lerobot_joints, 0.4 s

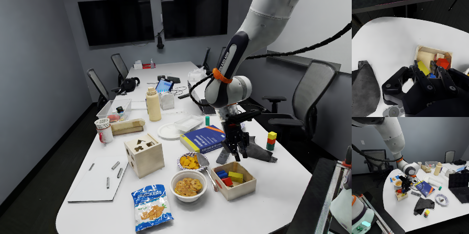R joints -9 23 -2 -134 6 129 -2, 366 -59 122, -47 16 -87, 27 96 3, 38. Camera 91 546 618, 66 -62 -42, -71 -70 -9
{"j1.pos": -9.5, "j2.pos": 22.8, "j3.pos": -1.6, "j4.pos": -134.2, "j5.pos": 5.8, "j6.pos": 128.6, "j7.pos": -1.6, "grip.pos": 43}

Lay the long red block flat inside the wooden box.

{"j1.pos": -6.3, "j2.pos": 28.4, "j3.pos": 1.1, "j4.pos": -127.5, "j5.pos": 8.3, "j6.pos": 120.9, "j7.pos": 4.9, "grip.pos": 43}
